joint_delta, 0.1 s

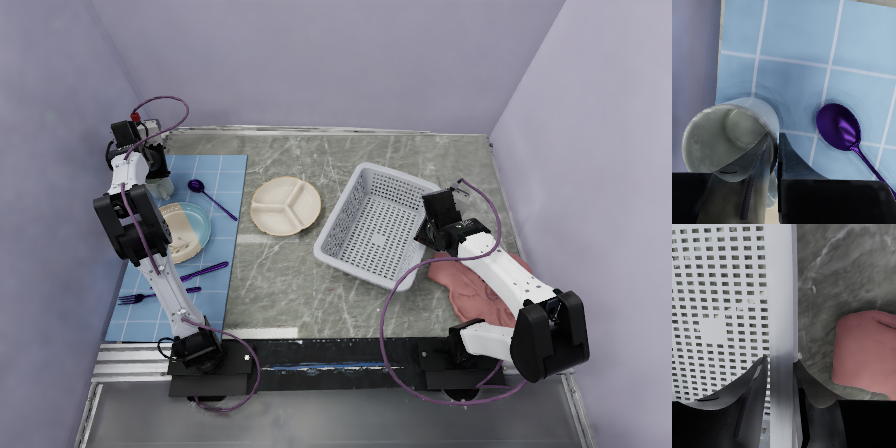R joints 18 71 45 -31 17 41, 286 -242 112, 60 -12 -79, -41 -89 -18, 20. L joints 23 129 108 -29 11 12, 527 507 86, 64 8 -76, 13 -99 1, 6. Camera -175 24 970, 50 -3 -86, -2 -100 2

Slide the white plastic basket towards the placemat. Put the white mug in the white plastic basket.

R559438470440559556480 L500500500500500500494
